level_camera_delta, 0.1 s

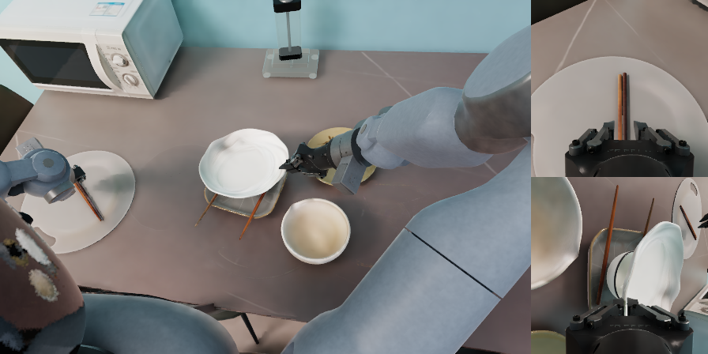R -40 728 492, -67 68 31, -64 -73 22, 5. L -618 803 532, -37 82 43, 76 0 65, 27. Camera 858, -9 84 54, 99 11 0

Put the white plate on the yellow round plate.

R496492502501500502495 L500500500500500500501
